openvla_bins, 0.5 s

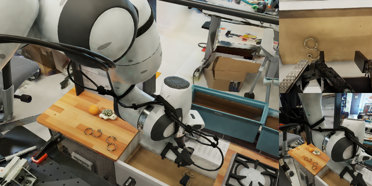R 112 233 907, 4 77 64, -84 -32 44, 58. Camera 882, 0 -76 -65

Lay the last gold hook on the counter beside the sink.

157 149 129 126 134 133 166
